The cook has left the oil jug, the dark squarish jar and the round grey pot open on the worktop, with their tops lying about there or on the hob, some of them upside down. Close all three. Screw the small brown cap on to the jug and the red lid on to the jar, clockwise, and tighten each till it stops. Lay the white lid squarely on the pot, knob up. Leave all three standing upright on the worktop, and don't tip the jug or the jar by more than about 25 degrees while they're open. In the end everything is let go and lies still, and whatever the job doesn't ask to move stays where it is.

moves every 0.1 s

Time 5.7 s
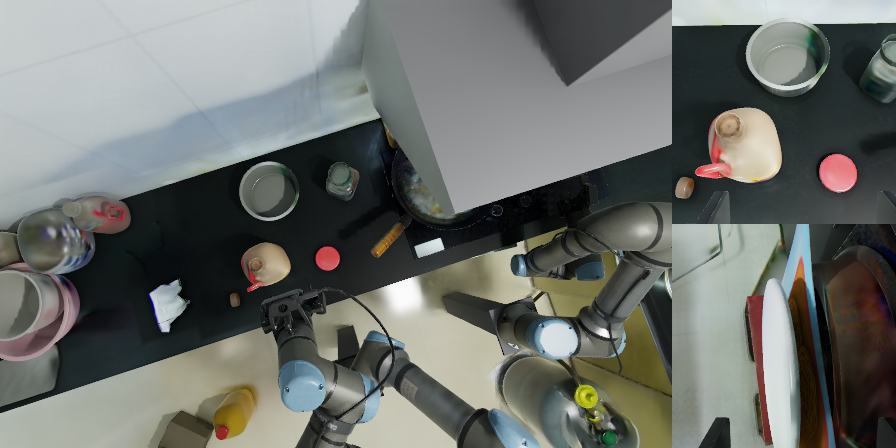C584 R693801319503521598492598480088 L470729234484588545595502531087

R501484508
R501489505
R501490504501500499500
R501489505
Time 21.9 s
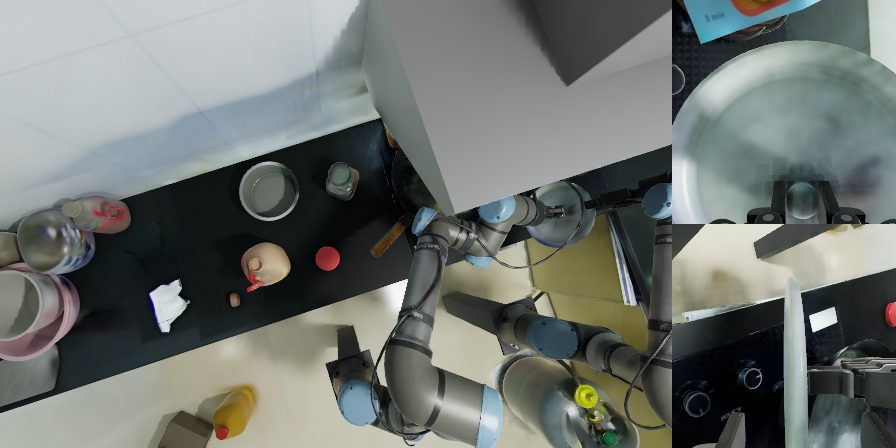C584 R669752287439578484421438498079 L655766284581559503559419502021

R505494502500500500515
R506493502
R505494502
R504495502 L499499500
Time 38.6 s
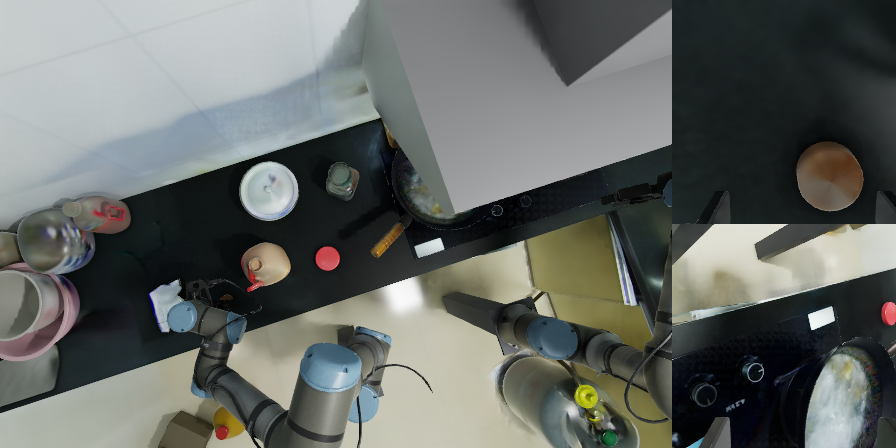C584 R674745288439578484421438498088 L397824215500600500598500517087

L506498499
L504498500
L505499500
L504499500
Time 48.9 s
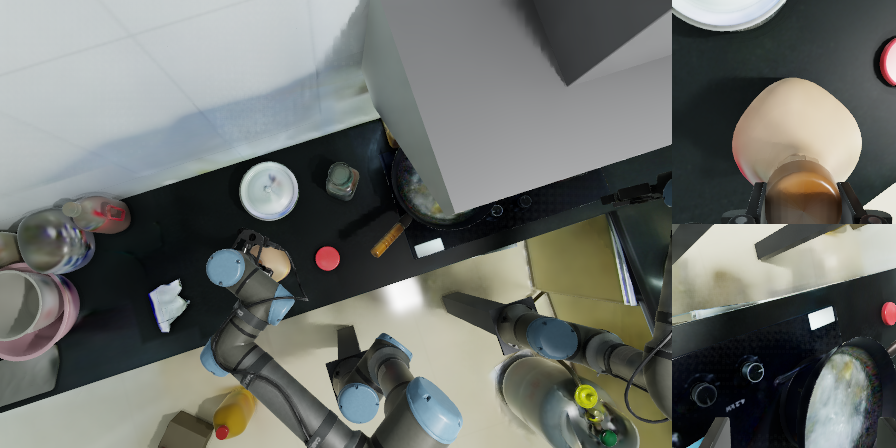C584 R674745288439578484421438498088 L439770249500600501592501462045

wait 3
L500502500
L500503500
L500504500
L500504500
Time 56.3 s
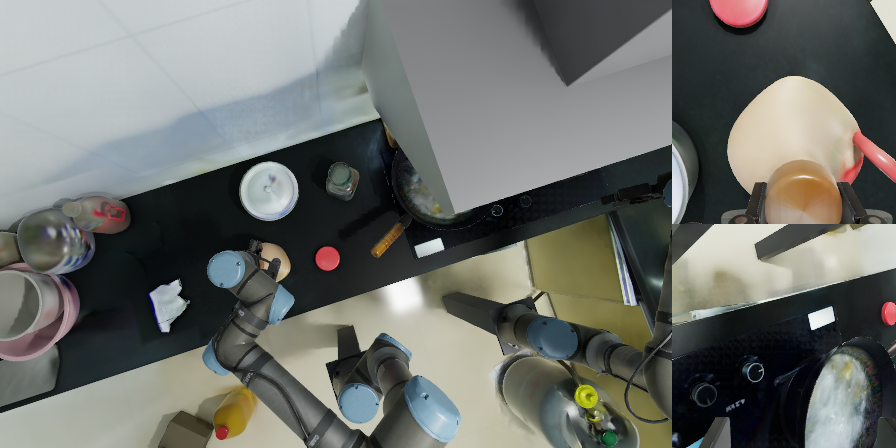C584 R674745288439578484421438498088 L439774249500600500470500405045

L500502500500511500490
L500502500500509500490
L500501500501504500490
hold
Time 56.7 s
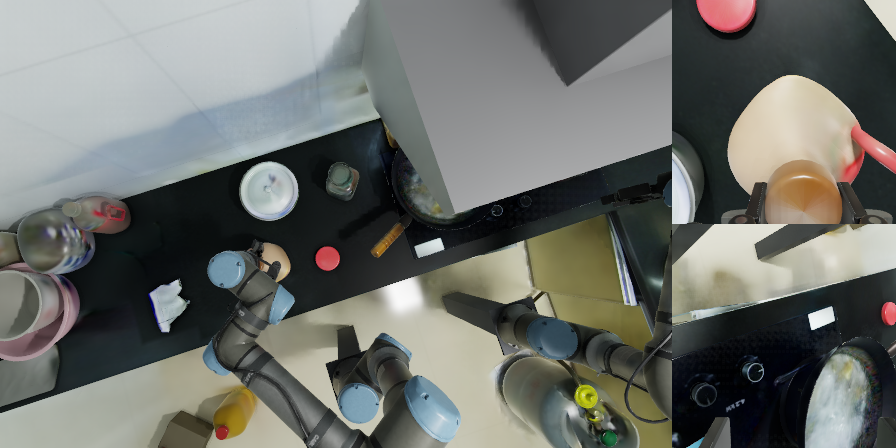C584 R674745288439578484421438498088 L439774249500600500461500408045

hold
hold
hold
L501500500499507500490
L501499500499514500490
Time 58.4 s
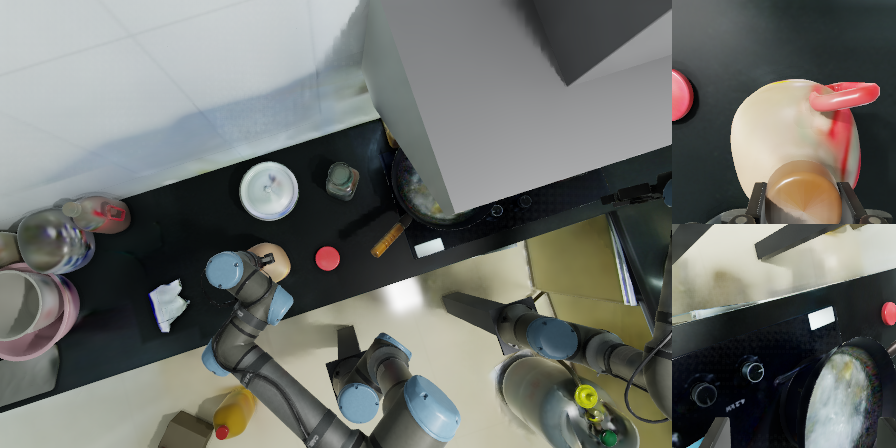C584 R674745288439578484421438498088 L439774249500600500404500472045

L500500500500523500490
L500500500500523500490
L499500500500523500490
L499500500500523500490
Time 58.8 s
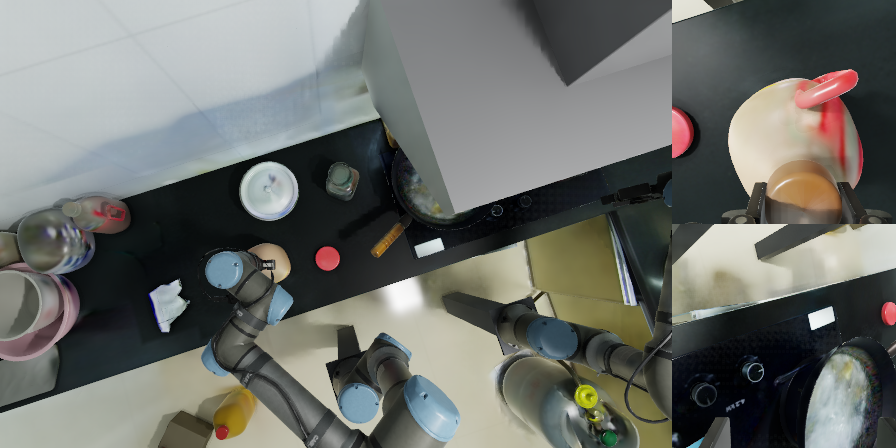C584 R674745288439578484421438498088 L440774249500600500400500501045

L499501500500523500490
L500501500500523500490
L500501500500523500490
L500501500500524499490
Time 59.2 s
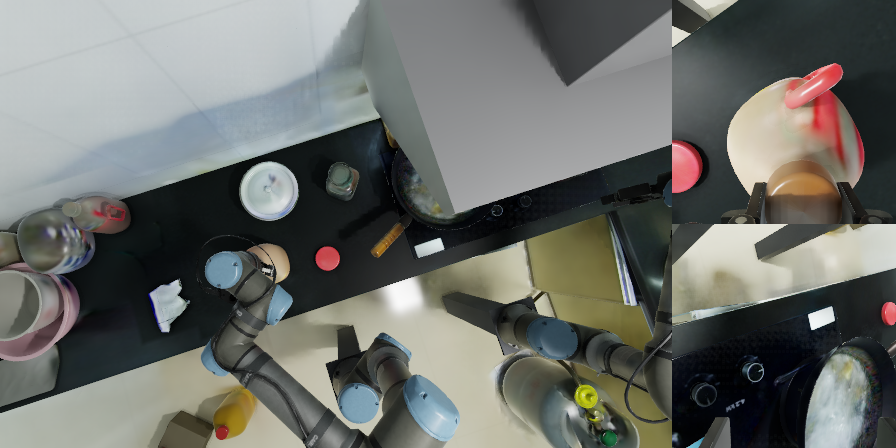C584 R674745288439578484421438498088 L440774249500600500404500530045

L500501500500524499490
L500500500500524500490
L500500500500523500490
L500501500500523500490
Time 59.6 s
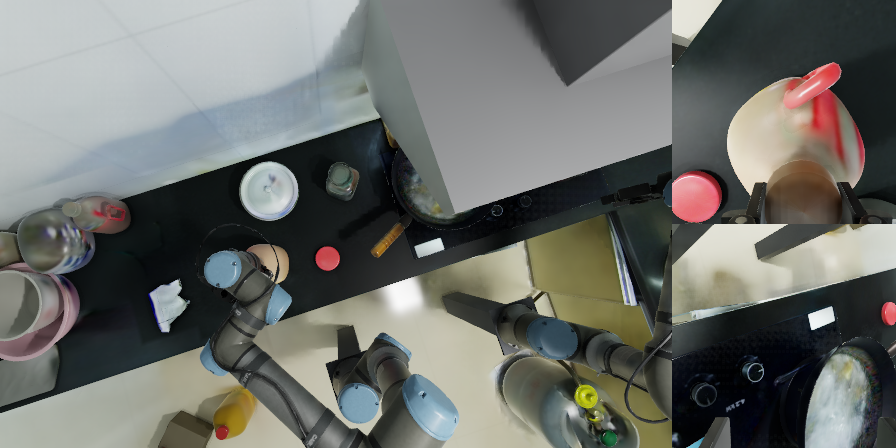C584 R674745288439578484421438498088 L440774249500600500417500556045

L500501500500523500490
L500500500500523500490
L500500500500523500490
L500500500499524500490
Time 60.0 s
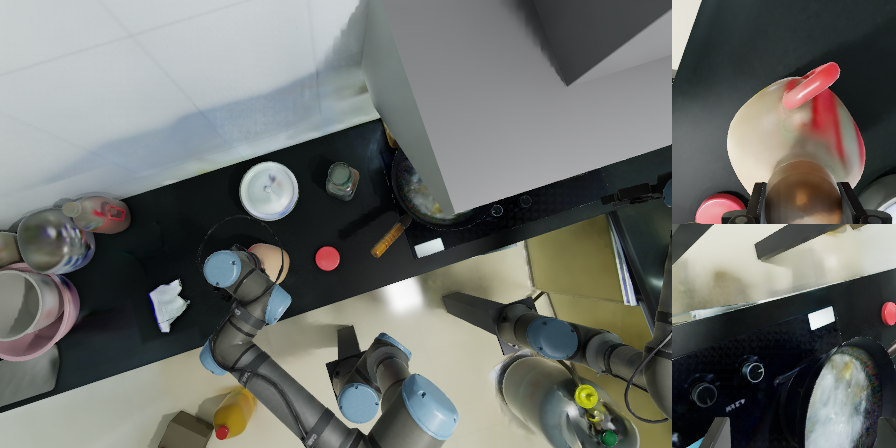C584 R674745288439578484421438498088 L440774249500600500437500577045

L500501501500524500490
L500501500500524500490
L500500500500515500490
L500500500500506500490
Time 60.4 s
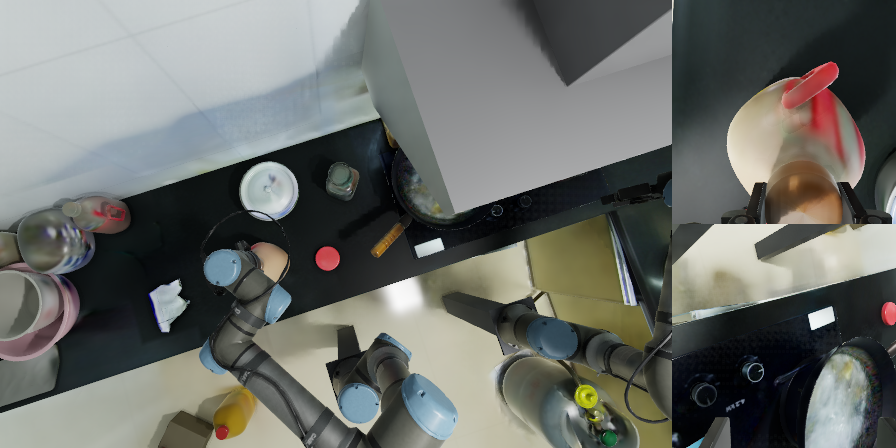C584 R674745288439578484421438498088 L440774249500600500457500591045

hold
hold
hold
L500500500500500500525
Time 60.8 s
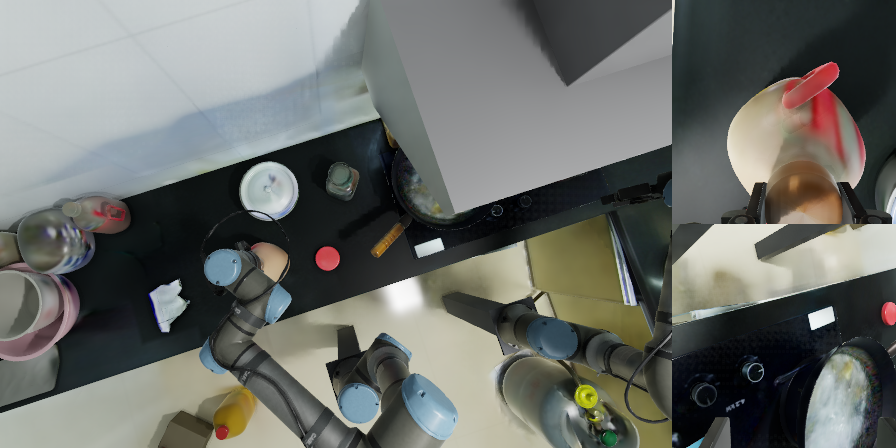C584 R674745288439578484421438498088 L440774249500600500457500590045

L500500500500500500525
L500500500500500500525
L500500500500500500519
L500500500500500500507
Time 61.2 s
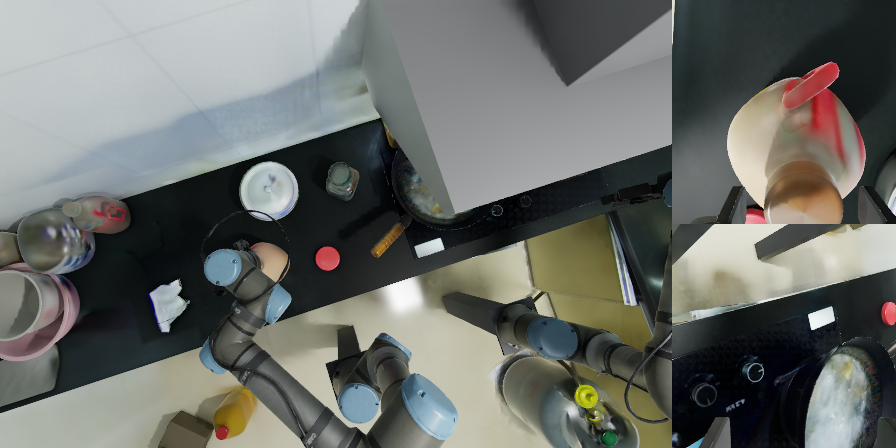C584 R674745288439578484421438498088 L440774249500600500457500590070

hold
L500494500500500500517
L500488500500500500517
L500482500500500500517
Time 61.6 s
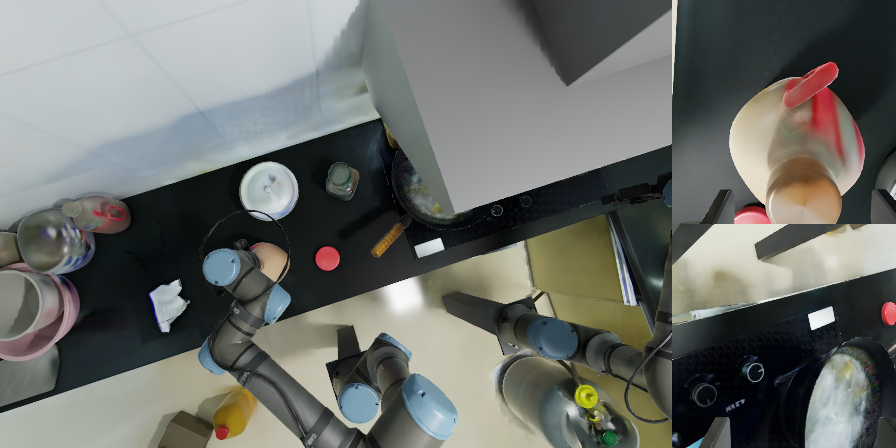C584 R674745288439578484421438498088 L440772249500600500457500590084

L500481500500500500505
L500481500
L499488500500478500500
L499494500500455501500
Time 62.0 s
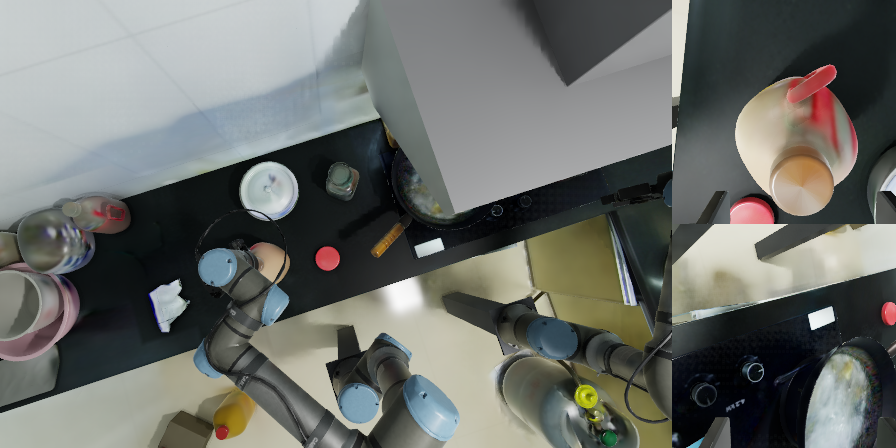C584 R674745288439578484421438498088 L440767249501600499445501583087

L499499500500438501500
L500499500500438501500
L501499500501438500500
L500499500501438500500
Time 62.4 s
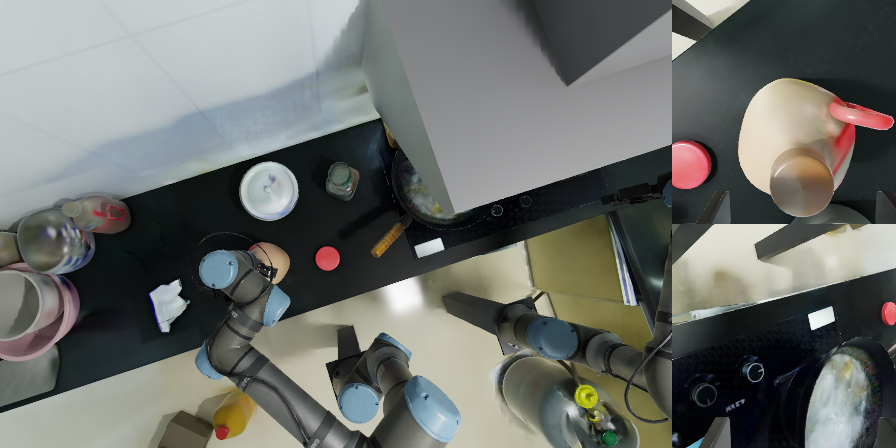C584 R674745288439578484421438498088 L440767249500600500402500520087

L500499500500438500500
L500499500500438500500
L500499500500438500500
L500499500500438501500
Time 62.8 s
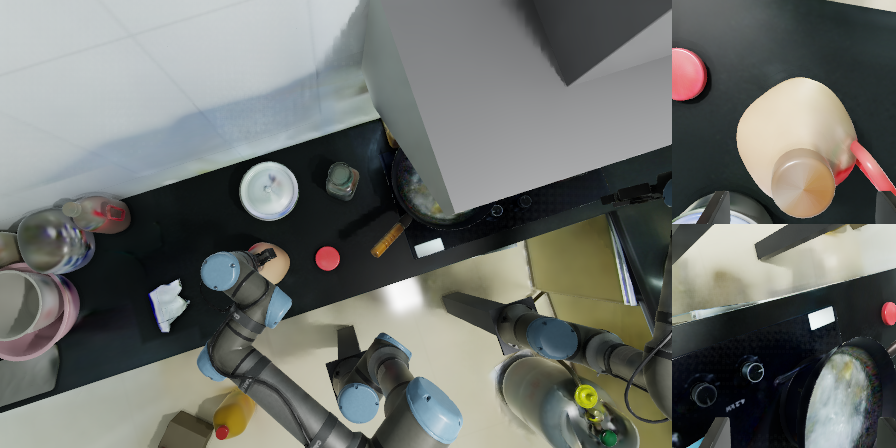C584 R674745288439578484421438498088 L440767249501600500416501445087

L500499500500438500500
L500499499500438500500
L500499500500438500500
L500499499499438500500
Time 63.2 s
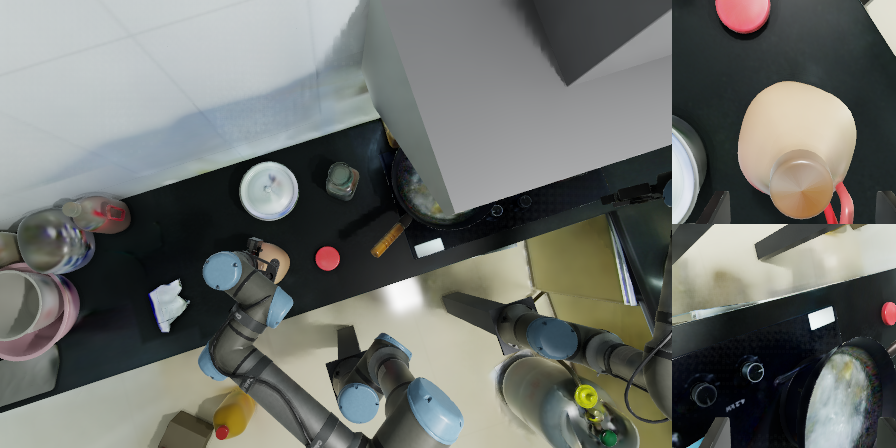C584 R674745288439578484421438498088 L440767249501600500479500402087

L500500500499438500500
L499500500500438500500
L499500501500438501500
L500499500500438501500
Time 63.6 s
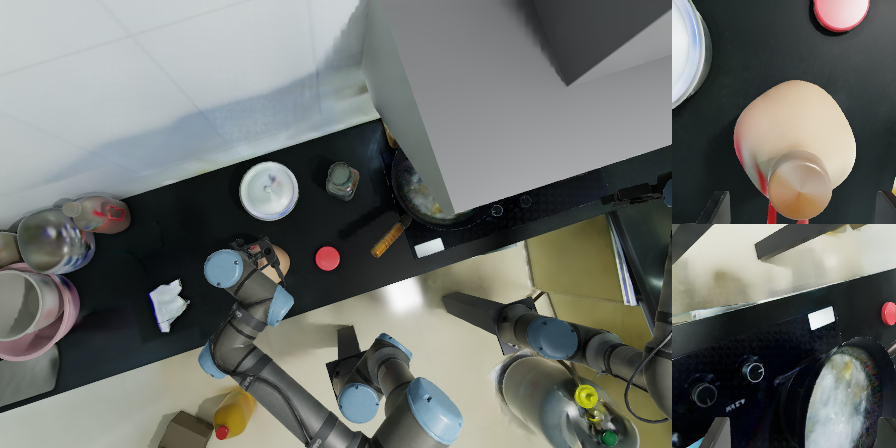C584 R674745288439578484421438498088 L440767249500600500554500416087

L500499500500460501500
L500499500500483500500
hold
hold
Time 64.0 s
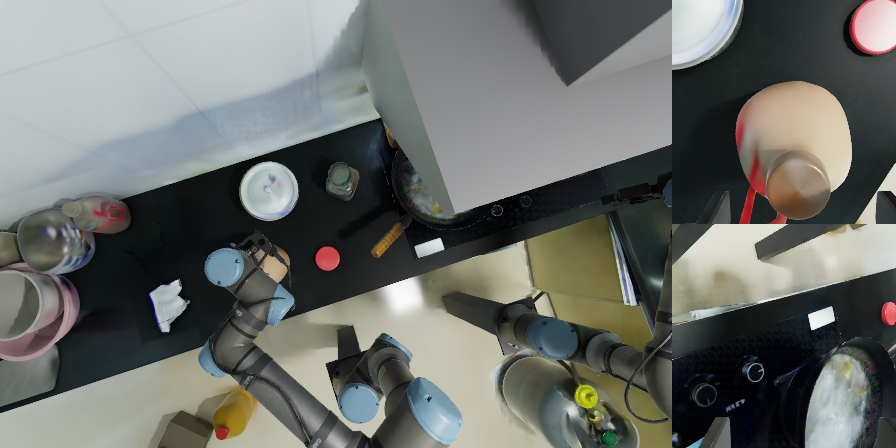C584 R674745288439578484421438498088 L440767249500600500573500432087

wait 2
R497500500501499500500
R489502501502494499500
R477504502504488499500
R464506502507481500500
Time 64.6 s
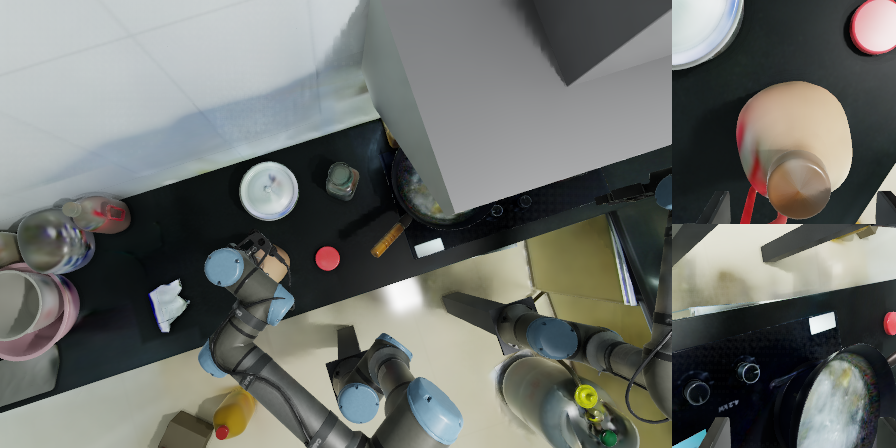C584 R669746289441579481421439489088 L440767249500600500573500432087

R453508500509476501500
R443510497511470501500
R435512493513465501500
R429513488515460502500
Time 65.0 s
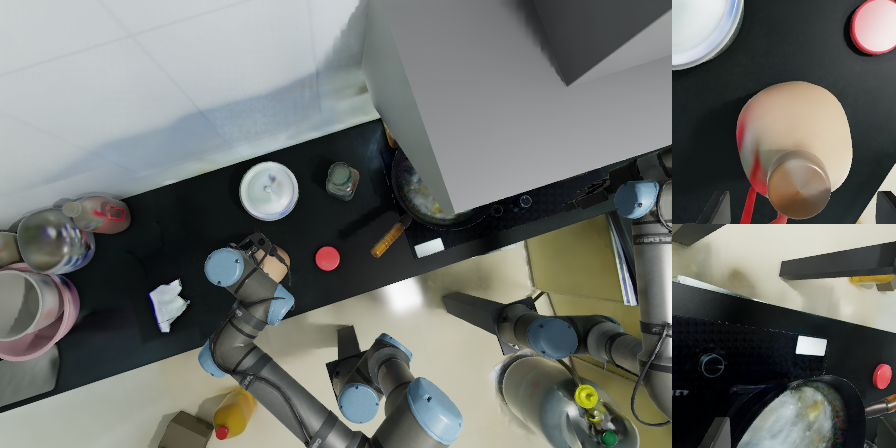C584 R649750288449582472434442452088 L440767249500600500573500432087

R424514482515457503500
R421515475515454504500
R420515467515452506500
R421516460516450507500
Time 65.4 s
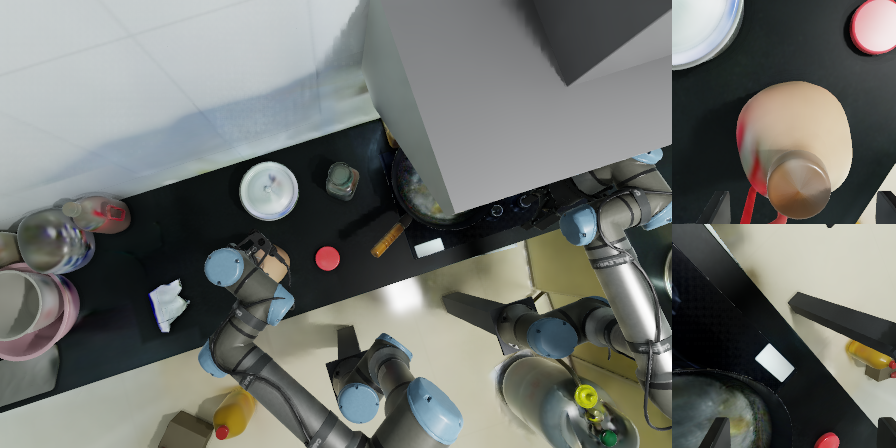C584 R621755279464586463476453415088 L440767249500600500573500432087

R424516453515449509500
R429517447515449509500
R435516441513450510500
R441516437512450510500
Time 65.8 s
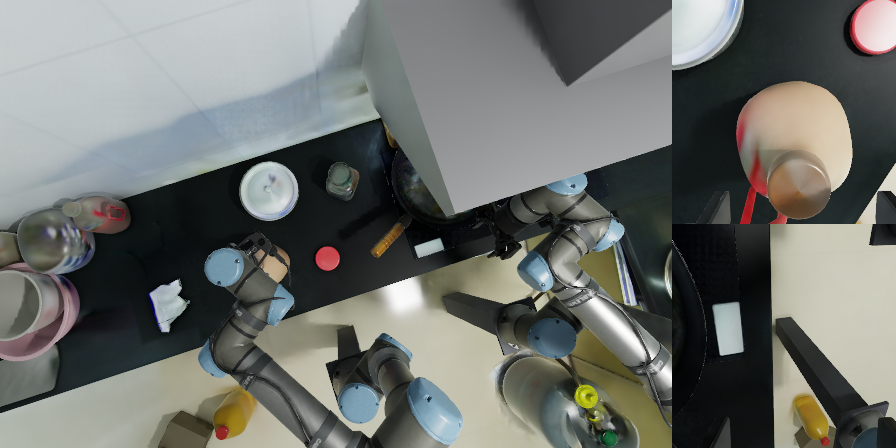C584 R595761260479589460537470412088 L440767249500600500573500432087

R449515436510452511500
R456515436510454511500
R464514438508457511500
R471512441507460510500
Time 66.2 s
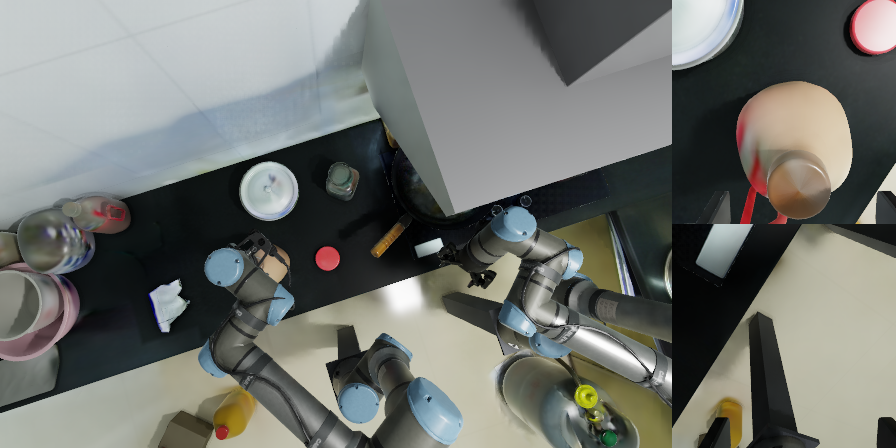C584 R579767238489592462582487445088 L440767249500600500573500432087

R478511447506465509500
R484509454505470508500
R489508462504476506500
R492505471502482505500
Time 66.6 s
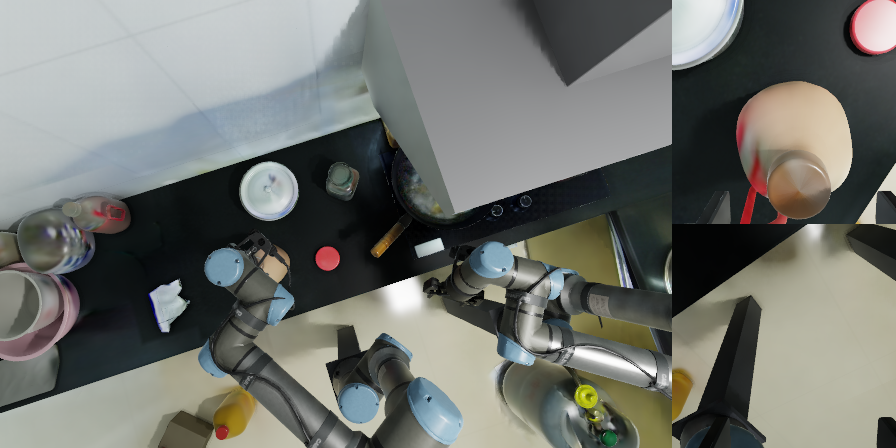C584 R574770222494593465597497477088 L440767249500600500573500432087

R496503482501489503500
R498501492500495502500
R500500498
hold
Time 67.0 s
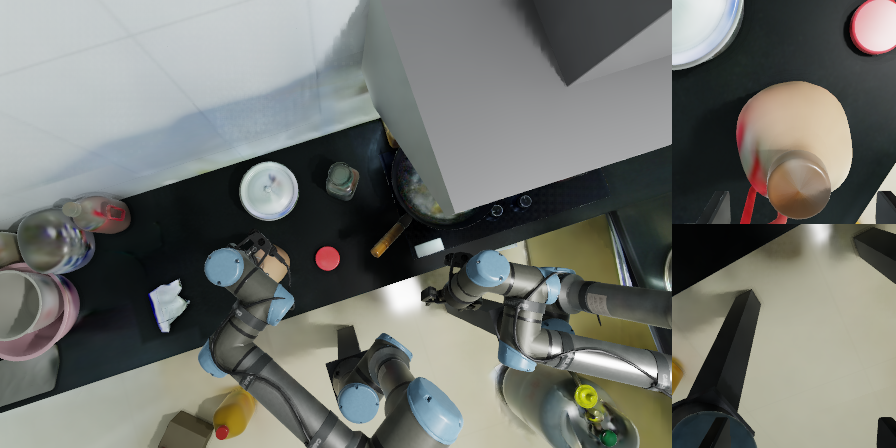C584 R573770219494593465599500484088 L440767249500600500573500432087

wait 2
R496501501
R483503506502500499500
R464507513505499499500
R443512520507499499500
R428520525508499499500
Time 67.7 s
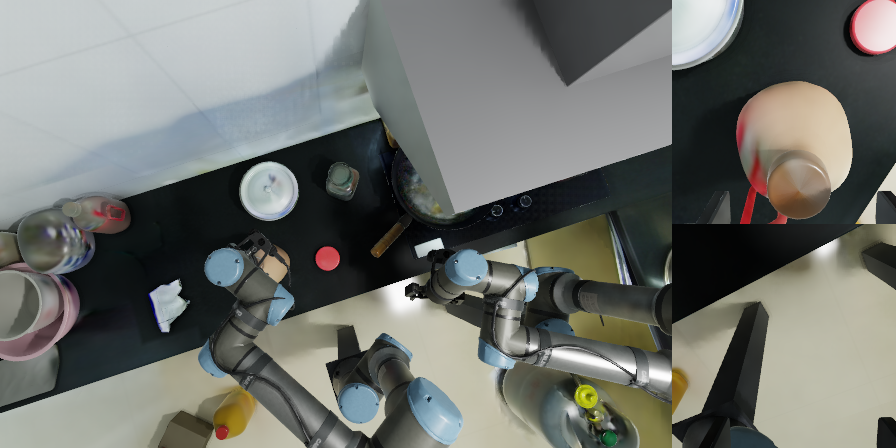C584 R559773224496595470599500485088 L440767249500600500573500432087

R415530528509500498500
R408541529511499498500
R403551529511499498500
R404560528512499499500
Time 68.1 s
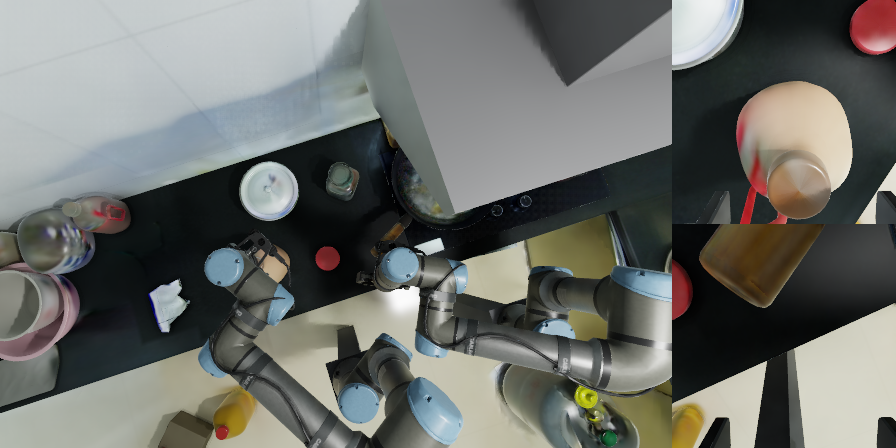C584 R526788235498598483599499486088 L440767249500600500573500432087

R408567526511499499500
R417572522511499499500
R428570518509499499500
R443563514508500499500
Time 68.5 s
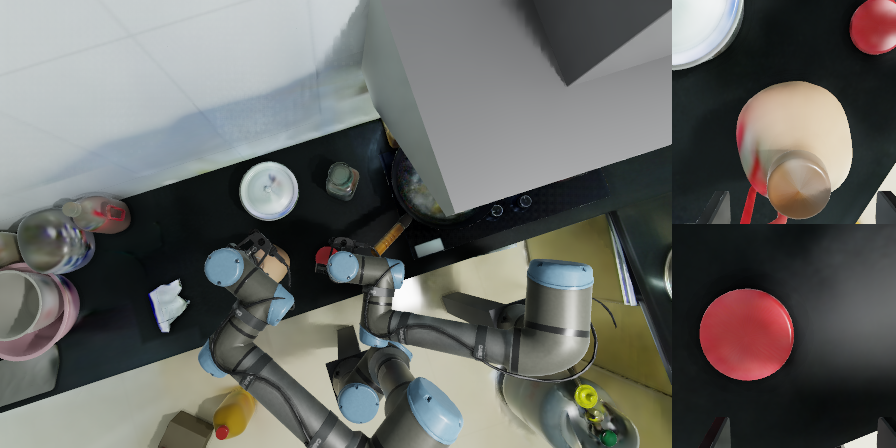C584 R498813243500600495599500487088 L440767249500600500573500432087

R458551510506500499500
R475533506504500499500
R489515502
R497504500
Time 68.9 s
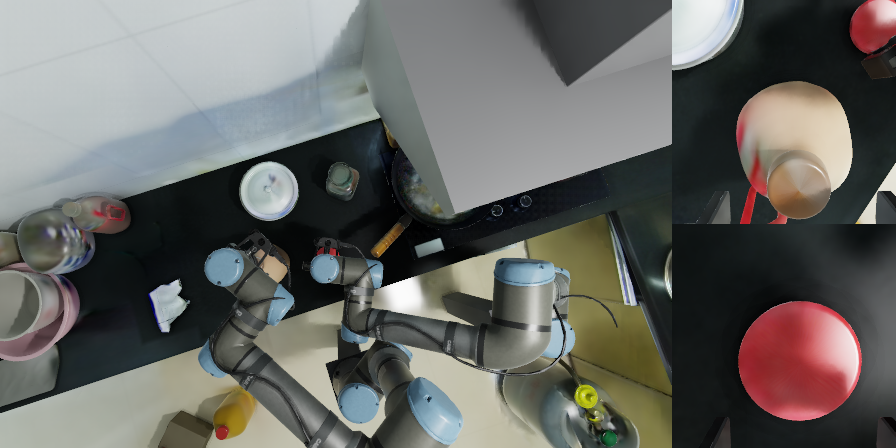C584 R489824246501600500599499487088 L440767249500600500573500432087

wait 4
R500506501
R501512502
R502516503
R502517503
